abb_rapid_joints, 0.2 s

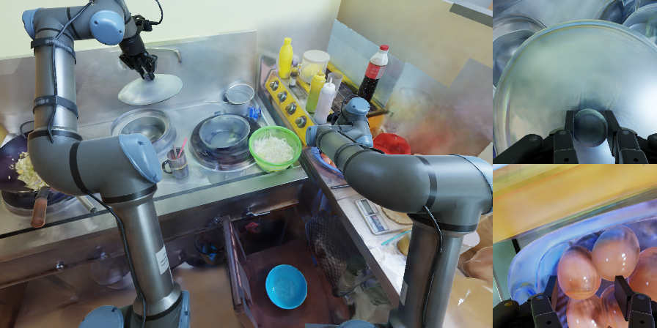R joints -87 -124 -84 -49 94 2, 747 -379 50, 22 9 -97, 3 -100 -8, 55. L joints -73 -126 -28 -103 84 25, 772 366 392, 24 -4 -97, -17 -99 0, 30. Camera -72 -43 859, 67 3 -74, 5 -100 0
T_ROB_R: MoveAbsJ [-87.1,-124.1,-83.6,-49.0,94.5,1.6], vmax, fine, tool0;
T_ROB_R: g_MoveTo 54.9;
T_ROB_L: MoveAbsJ [-73.3,-125.9,-28.4,-102.9,83.8,24.8], vmax, fine, tool0;
T_ROB_L: g_MoveTo 29.7;

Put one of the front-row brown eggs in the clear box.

T_ROB_R: MoveAbsJ [-87.0,-124.3,-83.6,-48.7,94.3,1.7], vmax, fine, tool0;
T_ROB_R: g_MoveTo 54.6;
T_ROB_L: g_MoveTo 0.3;
